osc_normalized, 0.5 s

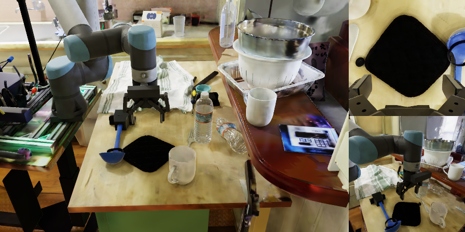R 362 -336 145, 0 0 -100, -100 0 0, 85. Camera 425 -1178 704, 2 84 -54, 100 -3 0

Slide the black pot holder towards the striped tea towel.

[-0.013, -0.107, -0.469, 0.000, 0.000, 0.000, -1.00]
